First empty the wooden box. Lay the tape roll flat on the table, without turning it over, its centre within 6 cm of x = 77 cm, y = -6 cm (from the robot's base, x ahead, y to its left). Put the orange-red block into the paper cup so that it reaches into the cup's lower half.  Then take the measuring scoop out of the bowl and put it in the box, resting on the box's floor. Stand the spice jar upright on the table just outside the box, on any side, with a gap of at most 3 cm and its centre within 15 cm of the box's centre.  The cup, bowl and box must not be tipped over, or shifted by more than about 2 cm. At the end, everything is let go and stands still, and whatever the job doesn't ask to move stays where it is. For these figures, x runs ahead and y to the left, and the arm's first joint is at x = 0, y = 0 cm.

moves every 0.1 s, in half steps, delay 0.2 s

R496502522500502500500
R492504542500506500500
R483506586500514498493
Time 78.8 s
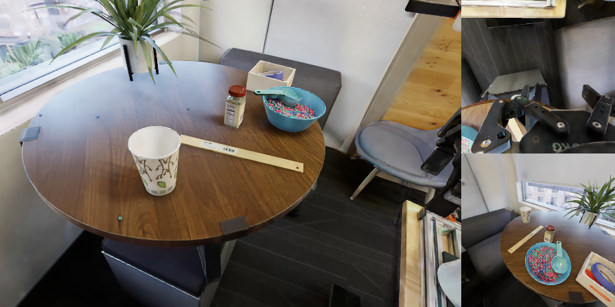C542 R571560295494600493449491414088e694490278

R475508624500518498493
R464510658500530498490
R458510676498538496500
R454510684498554494491
R452510685498566492495
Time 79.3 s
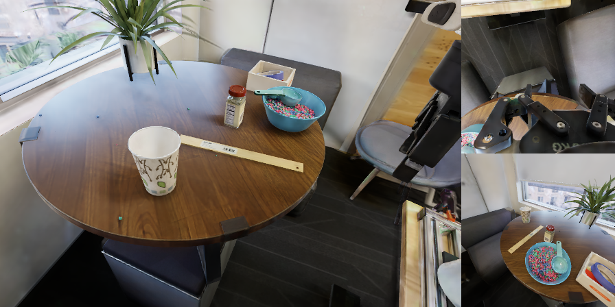C542 R570562312494600494439491421078e688487279

R450510679500582492500
R450510673500592490500
R452510663500598490492
R454508656500600490492
R456508648500602492494
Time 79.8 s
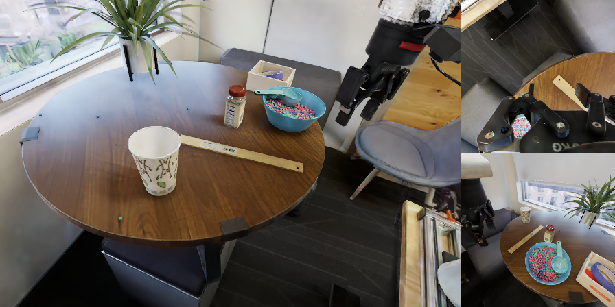C542 R564564344495600495410493457070e669480285

R458506644500602492500
R458506642502604492492
R458506644502604492492
R456508652502604492494
R454508658502604494500
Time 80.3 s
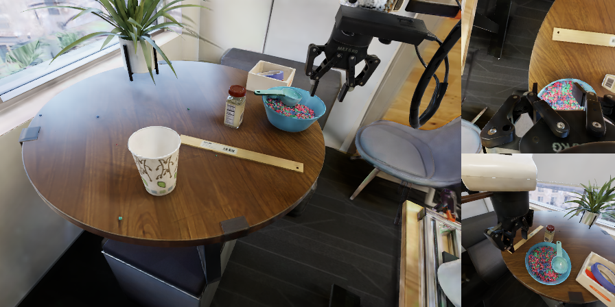C542 R559566370497600496402498520058e653478297

R454510672502600494491
R454512682502596494491
R454512686502582494488
R456512684500572494495
R460510670498556494500
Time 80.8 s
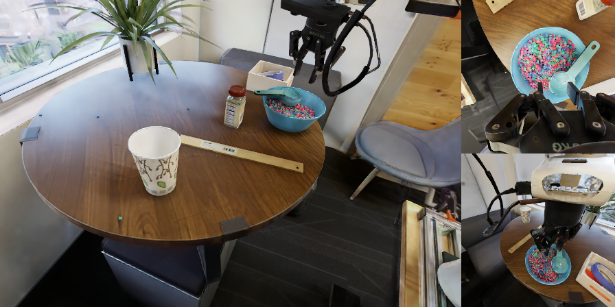C542 R553568399497600500432498574045e640482315

R462508656498544494500
R469506634498532494493
R471502616498524496493
R477500590498516496495
R483496572498512496500
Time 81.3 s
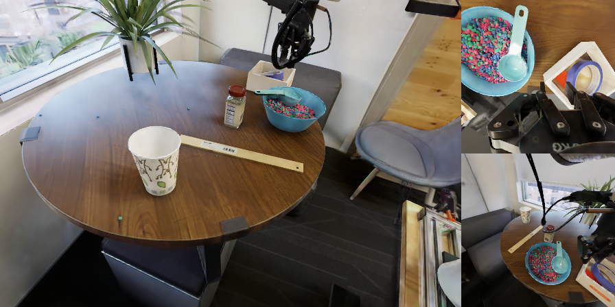C542 R548571427498600500458499591036e627494335

R490494546500508496500
R494492526500506496500
R498492512500504496500
R502492504
R504492502
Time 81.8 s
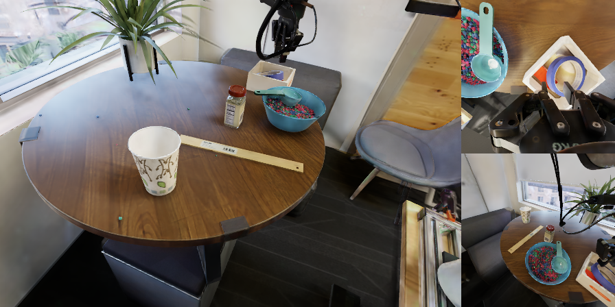C542 R545571437498600500462499593033e621502343

R506494500
R504496500
hold
hold
hold
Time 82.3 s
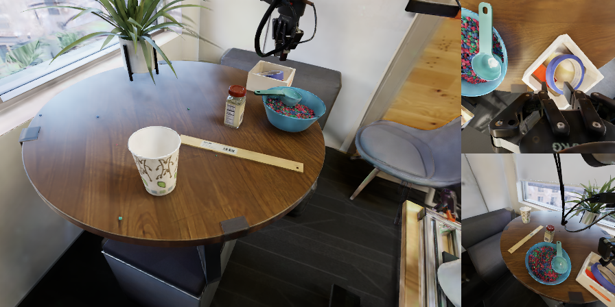C542 R545570438500600500463500593033e621503344

hold
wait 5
R500518500
R502538502
R502558502
R502574504
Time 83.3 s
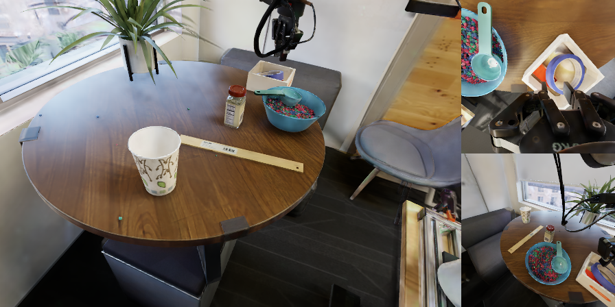C542 R545571438501600500464500593033e620504344

R500574506
R498570504
R498556502
R498546500
R498538500
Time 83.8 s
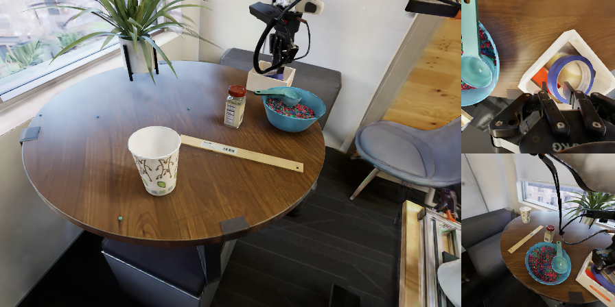C542 R545582438502600499464502593033e619506346

R500534500
R500526500
R500518500
R498506500
R498498500
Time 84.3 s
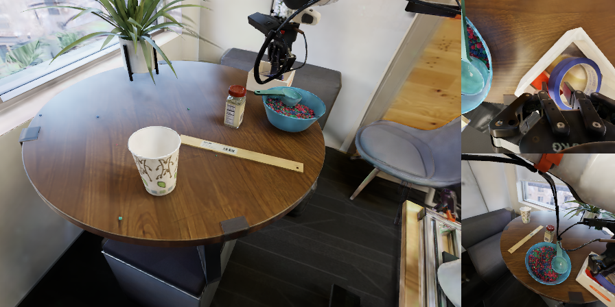C542 R546588438502600499464502593033e619506346

R498492500502498504467
R498488500502498504467
R498482500502498504470
R498480498502498504479
R498482498502498504487
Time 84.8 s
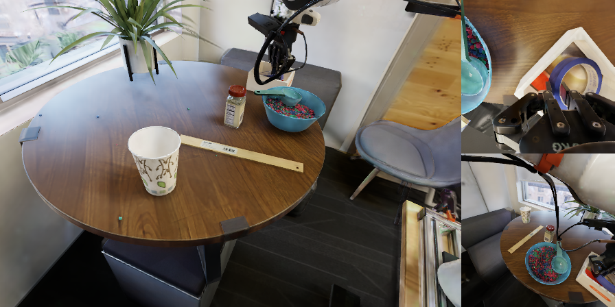C542 R546588438502600499464502593017e619506346

R500484496502498504488
R502488496502498504488
R502490494
R502490494
R502492494
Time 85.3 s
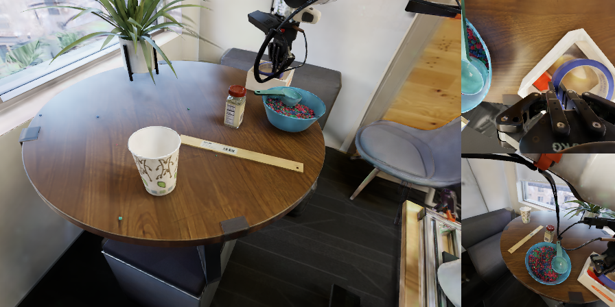C542 R545587439502600499464501593013e619506346

R502492494
R502496494
R502500494
R500504496
R500504498
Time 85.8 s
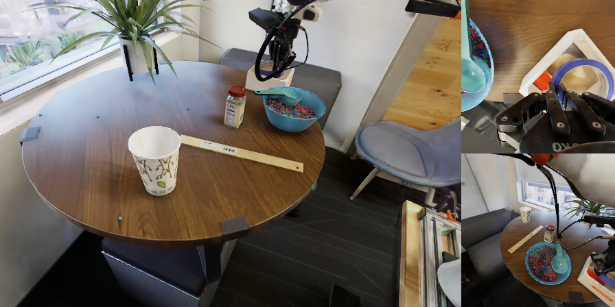C542 R545585439501600500464500593013e619505345

hold
hold
hold
hold
hold
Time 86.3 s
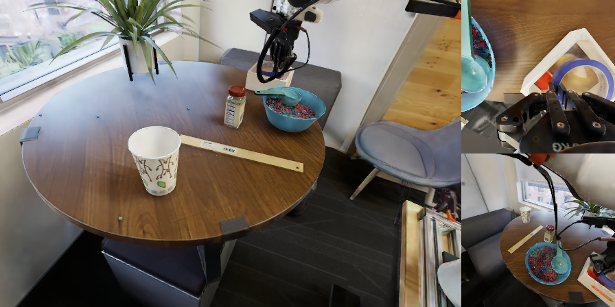C542 R546586438500600500463500593013e620504345

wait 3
R498476500
R500454500
R492412494498488500490
R488380484496478498490
R470380466492452498490
R451396451490432498490
